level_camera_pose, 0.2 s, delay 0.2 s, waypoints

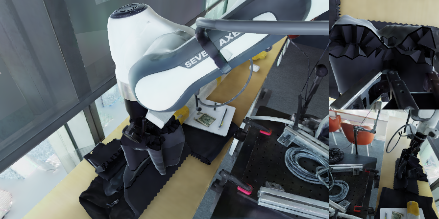R -53 489 395, 3 100 -2, -51 0 -86, 31. Camera 747, 0 69 72, 100 0 0
R487622349503600498449500414031

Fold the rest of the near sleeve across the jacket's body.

R487622349504600498449500414000
